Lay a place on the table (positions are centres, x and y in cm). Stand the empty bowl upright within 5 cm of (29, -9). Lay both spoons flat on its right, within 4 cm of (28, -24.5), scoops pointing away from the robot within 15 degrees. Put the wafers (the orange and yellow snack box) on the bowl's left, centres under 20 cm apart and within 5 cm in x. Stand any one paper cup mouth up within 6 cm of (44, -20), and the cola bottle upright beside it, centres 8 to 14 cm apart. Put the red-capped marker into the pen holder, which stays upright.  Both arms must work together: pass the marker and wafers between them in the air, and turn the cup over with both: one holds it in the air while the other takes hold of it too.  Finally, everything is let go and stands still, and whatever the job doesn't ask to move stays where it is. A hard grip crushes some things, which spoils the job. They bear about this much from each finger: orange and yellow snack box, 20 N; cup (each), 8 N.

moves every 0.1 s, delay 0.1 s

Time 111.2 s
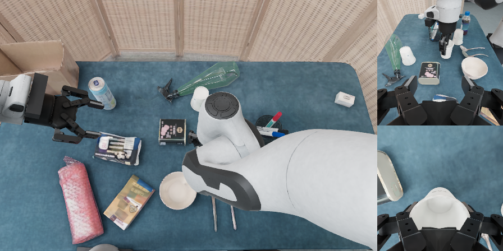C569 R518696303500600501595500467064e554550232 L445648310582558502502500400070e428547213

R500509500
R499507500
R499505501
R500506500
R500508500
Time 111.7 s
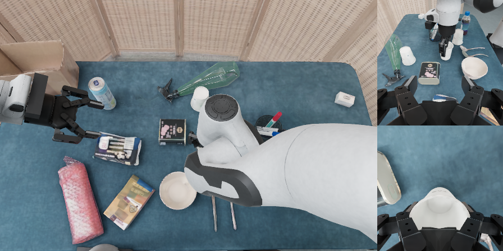C569 R518699303501600501595500468064e554552235 L445648310582558502502500400070e428547213

R500508500
R500504500
hold
R500500500500500500521
R500500500500500500521
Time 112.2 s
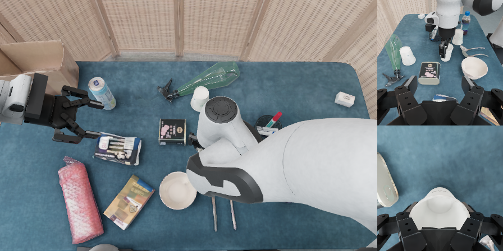C569 R519701303500600501595500467067e555552238 L445648310582558502502500400070e428547213

R500500500500500500518
R500500500500500500510
hold
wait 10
R500483500
R500466500
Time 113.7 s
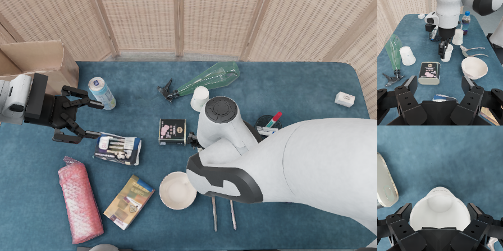C569 R518700304500600501595500467085e554551233 L445648310582558502502500400070e428547213

R506455495499500500475
R513459490498500500475
R522475487497500501478
R527484487497500501487
R529491485496500501500
